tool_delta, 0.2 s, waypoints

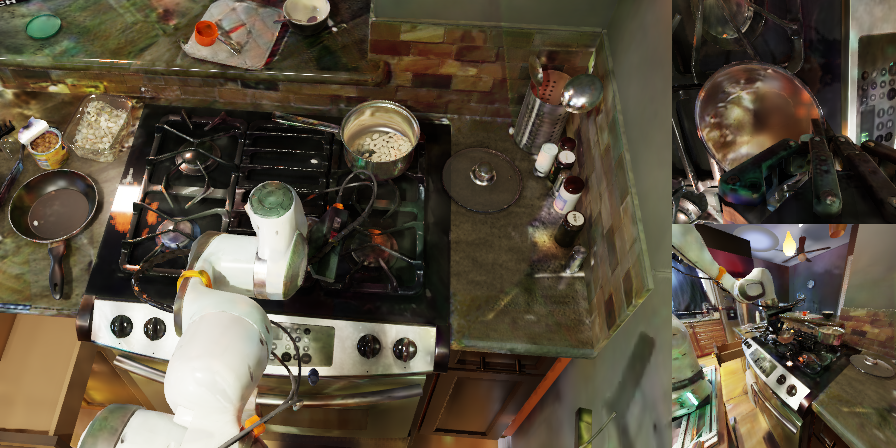R -87 1195 653, 5 98 19, -21 19 -96, 4. Camera 1551, -1 85 53, 100 1 0

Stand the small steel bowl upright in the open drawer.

R453520496501498489496
